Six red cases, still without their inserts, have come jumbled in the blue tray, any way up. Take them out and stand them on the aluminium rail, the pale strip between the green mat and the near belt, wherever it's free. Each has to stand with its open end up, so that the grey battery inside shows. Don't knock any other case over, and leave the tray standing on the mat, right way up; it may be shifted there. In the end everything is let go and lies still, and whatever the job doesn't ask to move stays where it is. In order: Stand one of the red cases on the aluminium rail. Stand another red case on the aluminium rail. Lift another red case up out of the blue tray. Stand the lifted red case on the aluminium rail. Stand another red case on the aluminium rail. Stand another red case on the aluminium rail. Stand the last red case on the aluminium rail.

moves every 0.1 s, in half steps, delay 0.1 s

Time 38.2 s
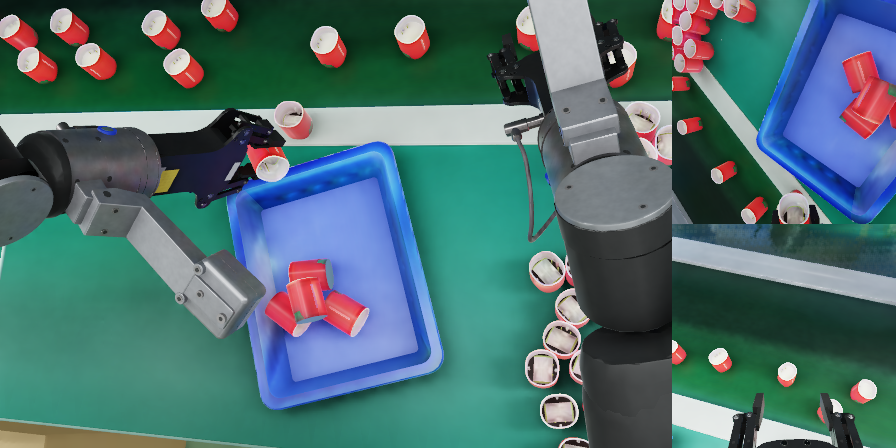C569 R502646324488564576599497517054e523636203 L442656308540586533440551438026e343568270

R449516445472462471500e701388583 L472522539464448448490
R451522439470456467500e681370600 L468524540460452450490
R456524437468452465500e652360611 L468524540458454453490
R469518443472450467500e615362605 L467528544456456455490
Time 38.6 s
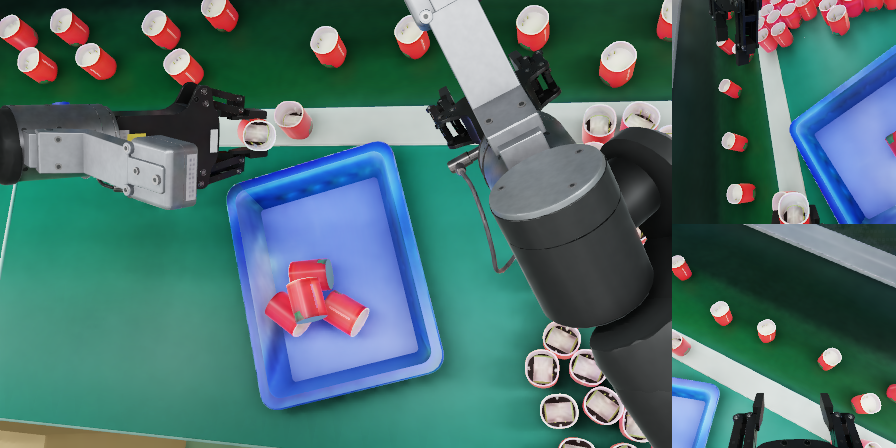C569 R489649315479576562591492540053e548623214 L438659315561575527487543411026e335576260

R481508462481454472500e573378592 L467532542452458453490e496542482
R476502471486458482500 L470538536457466461490e503542492
R471500473488456485500 L475542529464474470490
R468500471491456489500e515426557 L487550514474484481490
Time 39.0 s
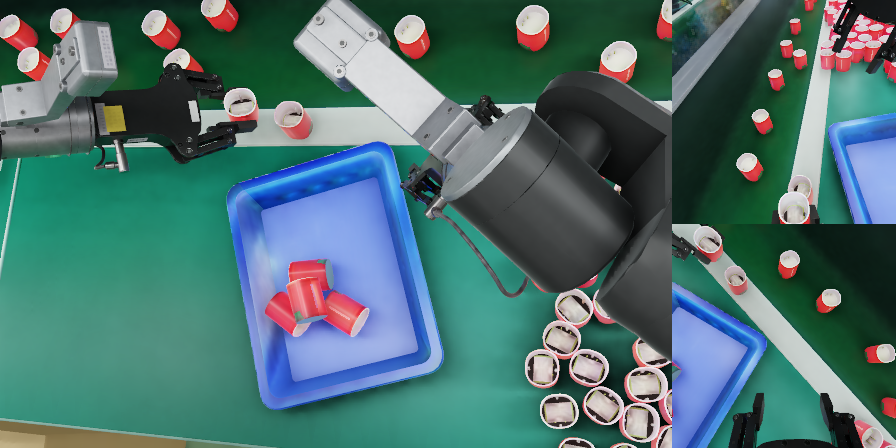C569 R481652304474588540571489570053e562601230 L434664323576561524521512403026e334583257

R471500473491456491500 L495556507484490488490
R468500471491454495500 L498546498491496495490
R466502470492452497500 L498536496
R464504468494452501500 L500518498500500500519
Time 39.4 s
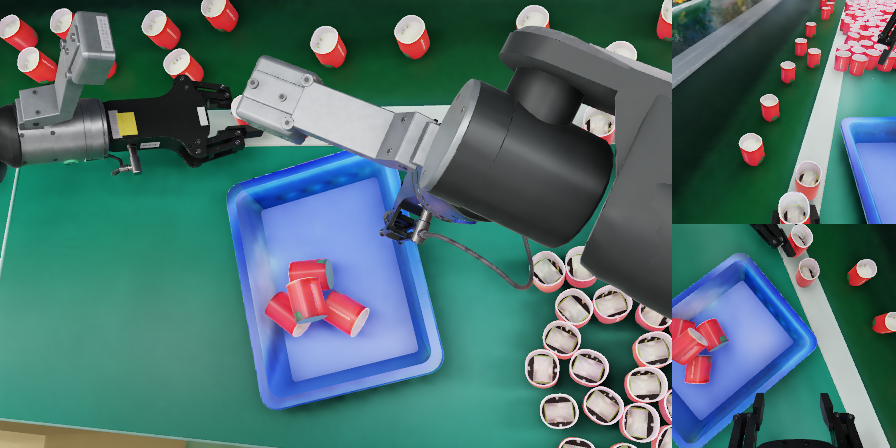C569 R474653297466591523543493590053e564589240 L433672324579557523527500404026e337588259

R462504468496452502500 L500510496500500500519
R461504462498452504500e492464531 L498506498500498502514
R459504458499452506500e489472529 L498506498
R456508455501452508500 L491480495
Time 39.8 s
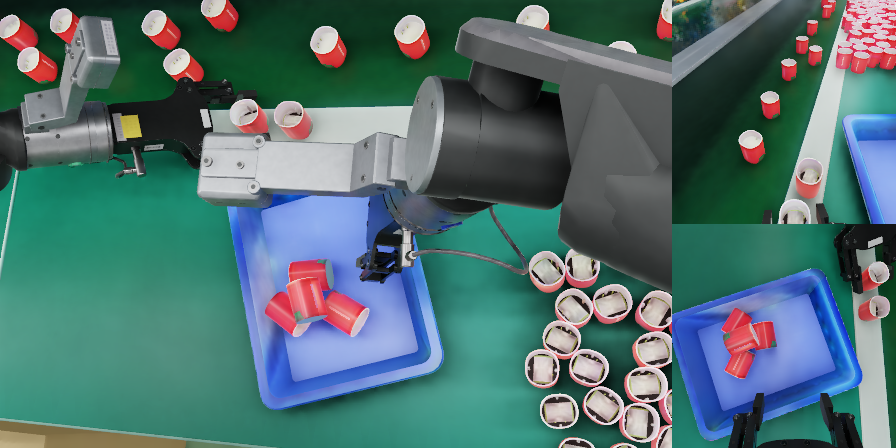C569 R465654288458590507509497600053e562582246 L433673324579557523528501404044e337588258

R450510451501452512500 L483456494
R454512453501462510500 L469432494
R462514464501472508500 L457426491
R475516479500486504500 L450444490
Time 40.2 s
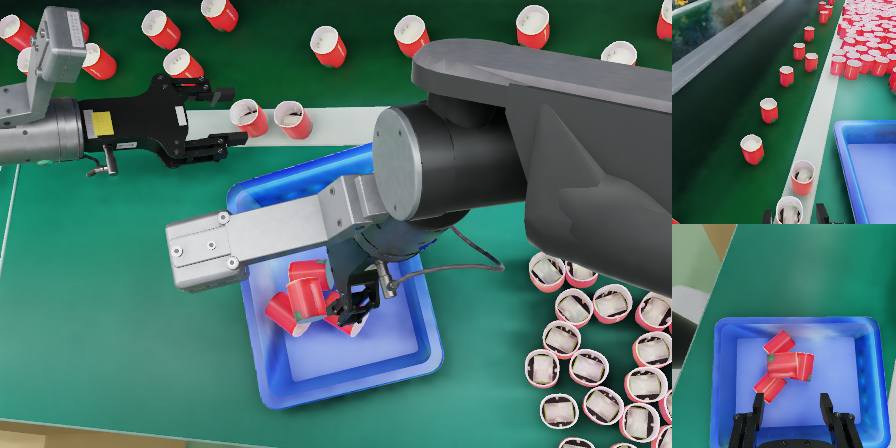C569 R456656279451587494479495598053e560581250 L428665322579557522527500404044e333584254

R489518491 L455462491
R496512496 L475482495
R498506498 L492492501e495504489
Le499508494
